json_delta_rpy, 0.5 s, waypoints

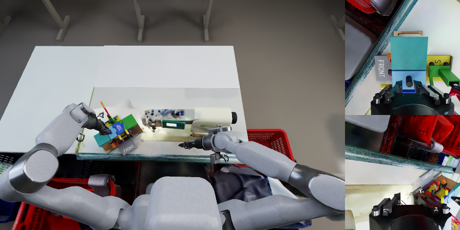R 346 -42 208, 17 62 -77, -31 77 55, 21. L 431 373 169, 11 -17 -98, 81 58 -1, 23. Camera 59 -20 1171, 43 3 -90, 2 -100 -2

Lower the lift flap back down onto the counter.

{"right": {"position": {"x": 0.1, "y": 0.1, "z": -0.1}, "rotation": {"roll": 0.0, "pitch": 0.0, "yaw": 0.1}}, "left": {"position": {"x": -19.9, "y": 36.2, "z": 69.6}, "rotation": {"roll": 0.1, "pitch": -0.5, "yaw": 0.1}, "grip": 0.27}}
